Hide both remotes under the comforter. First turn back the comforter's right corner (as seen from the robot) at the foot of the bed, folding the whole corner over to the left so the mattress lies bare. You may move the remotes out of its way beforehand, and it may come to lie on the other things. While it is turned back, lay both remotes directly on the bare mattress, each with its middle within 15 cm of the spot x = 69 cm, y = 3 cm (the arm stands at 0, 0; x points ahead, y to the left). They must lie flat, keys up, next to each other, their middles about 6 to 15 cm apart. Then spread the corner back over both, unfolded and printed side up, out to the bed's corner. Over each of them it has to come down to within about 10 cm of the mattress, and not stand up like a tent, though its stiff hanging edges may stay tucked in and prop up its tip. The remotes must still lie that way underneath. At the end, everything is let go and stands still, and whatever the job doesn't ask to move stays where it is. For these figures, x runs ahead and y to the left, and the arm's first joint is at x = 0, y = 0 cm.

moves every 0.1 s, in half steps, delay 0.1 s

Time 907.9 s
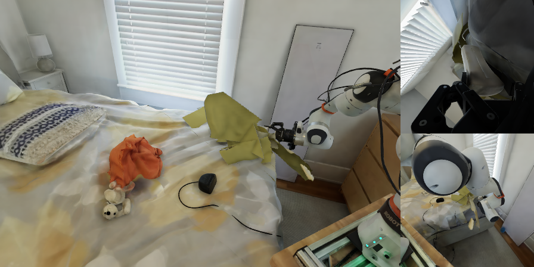C534 R597671511412514546475568431064e657565410

R502506496
R502506496
R502506496
R501504497
R500504496499498498514
R498502497
R498500497499498498507
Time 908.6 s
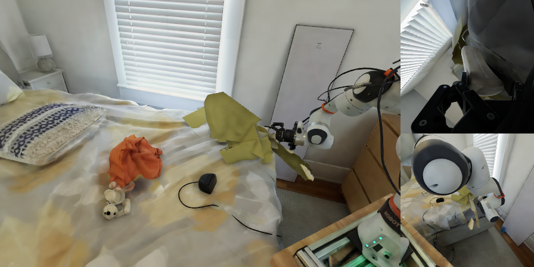C534 R598671511413515546475568430067e657564410

R496494498
R498496497
R498492501
R497490502501498502505
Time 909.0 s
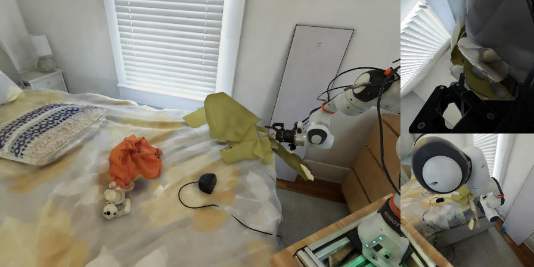C534 R598672511413517546476567430070e657564411

R497490502501498502505
R498490501501498502506
R497490499
R497490499
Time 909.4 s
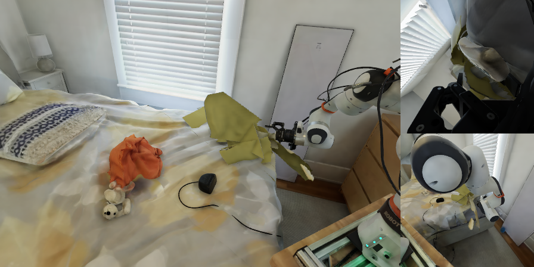C534 R598671511413517546476567430077e657563411

R499492498
R500492500
R498492501
R498492501
R498492501
R498492501
R498492501
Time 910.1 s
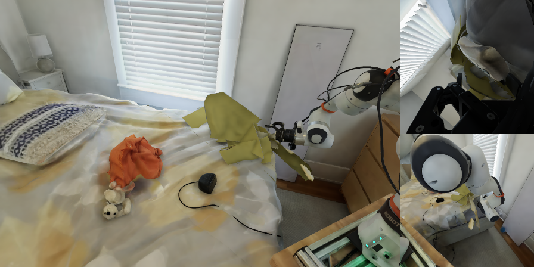C534 R598671511412517545477568430077e657563411

R499492503
R499492503
R499492503
R500492504
R502492503
R510490494
R520488483
R528488473
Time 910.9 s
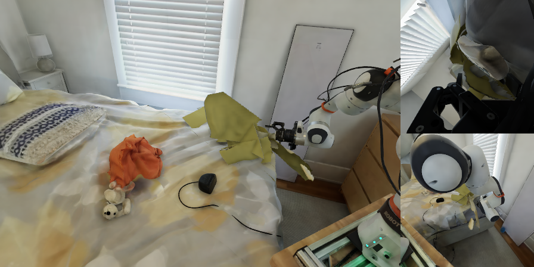C534 R598671510412517545477567430077e657563410

R532484468
R533482465
R532480464
R533470465507500493500
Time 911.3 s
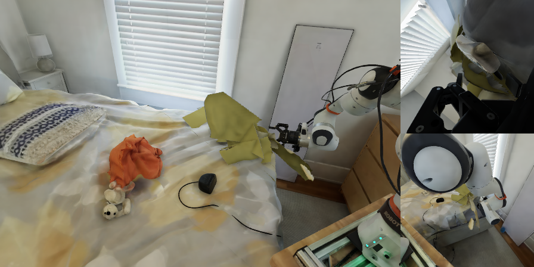C534 R602671506412516545475566429077e661561410

R535458466511498488500
R538440474518496479500
R541426479522496472500
R539428487528494466495
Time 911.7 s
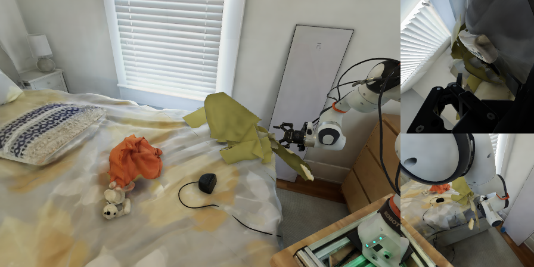C534 R607666503413517545478570432077e663554408

R535438492532492461495
R527460495537488461487
R518476496541484460490
R513490499541482460484
